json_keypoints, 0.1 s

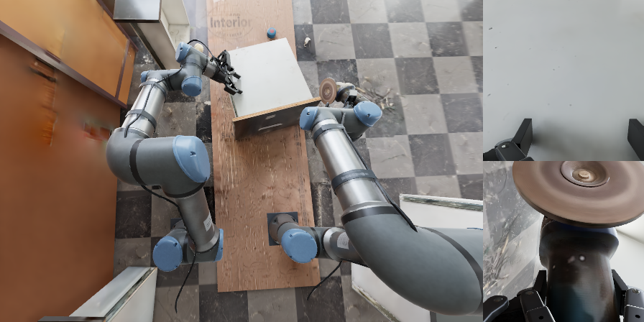R 613 -551 320, 81 -49 -33, 47 20 86, 58. L 751 -62 221, -5 -77 -64, -99 -5 13, 87. Camera 267 -24 975, 11 -3 -99, -5 -100 2
{"right": {"points": [515.5, -492.6, 359.8, 594.1, -558.8, 286.5, 631.1, -542.9, 353.7]}, "left": {"points": [757.2, 30.2, 297.3, 698.3, -64.7, 227.9, 804.7, -59.3, 213.5]}}

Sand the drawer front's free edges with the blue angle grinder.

{"right": {"points": [515.8, -490.1, 360.5, 604.6, -551.8, 305.5, 621.5, -544.6, 336.4]}, "left": {"points": [756.0, 30.1, 293.7, 696.6, -64.3, 224.3, 802.5, -59.1, 209.2]}}
